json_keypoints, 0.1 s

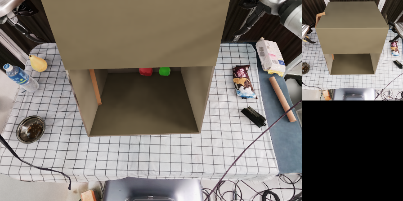R 622 -249 502, 13 64 -76, 89 26 37, 106, tips -18 63 141, -23 159 140, -27 81 82, -41 81 70, -57 80 61. L 613 248 503, 20 -51 -84, 91 -22 35, 103, tips -17 61 142, -10 153 146, 9 80 89, 27 80 84, 43 78 76. Camera 207 -32 882, 40 1 -92, -2 -100 -2
{"right": {"points": [606.0, -326.0, 593.2, 565.4, -265.5, 478.9, 677.8, -233.3, 525.4], "thumb": [-18.0, 62.8, 140.8], "index": [-23.4, 158.8, 140.4], "middle": [-26.8, 80.9, 81.6], "ring": [-41.4, 81.3, 70.3], "little": [-56.6, 80.1, 60.8]}, "left": {"points": [589.2, 309.2, 603.6, 669.1, 234.4, 524.9, 557.4, 261.2, 481.7], "thumb": [-17.1, 60.6, 142.0], "index": [-9.9, 153.1, 146.1], "middle": [9.5, 80.4, 89.4], "ring": [26.7, 80.5, 83.7], "little": [43.5, 77.5, 76.1]}}

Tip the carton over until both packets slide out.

{"right": {"points": [604.8, -316.7, 602.2, 564.6, -253.3, 489.4, 675.4, -219.7, 539.1], "index": [-23.4, 159.0, 140.3]}, "left": {"points": [588.4, 304.2, 608.3, 668.0, 227.1, 531.6, 556.8, 254.7, 486.9], "index": [-10.0, 153.3, 146.1]}}
